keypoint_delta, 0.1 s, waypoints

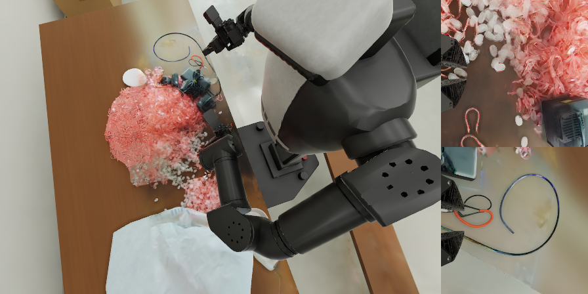R -74 830 751, -51 77 39, 61 0 79, 25. L -31 906 306, -25 91 33, 80 0 61, 13. Camera 943, 0 96 28, 100 0 0

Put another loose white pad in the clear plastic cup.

R500500499497500497502499505 L505496490491500492511500508
